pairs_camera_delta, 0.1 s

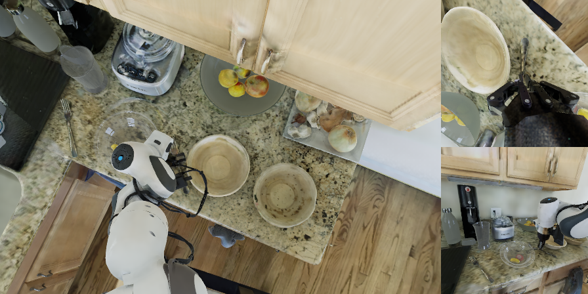R -148 59 1296, 29 10 95, -91 33 24, 15. Camera 1317, 1 -20 -98

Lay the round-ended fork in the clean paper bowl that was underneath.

position x=+3 y=+0 z=+13 rotation rx=+0.1 ry=-0.1 rz=+0.0 grip=-1
